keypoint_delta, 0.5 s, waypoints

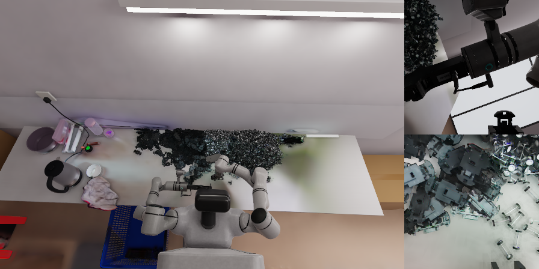R 83 1393 404, -5 100 0, 95 5 32, 28. L 27 1242 300, 100 0 -6, -2 -94 -33, 28. Camera 1431, -1 88 48, 100 1 0

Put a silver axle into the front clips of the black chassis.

R564447480382432511358475507 L500501499500525510499472491
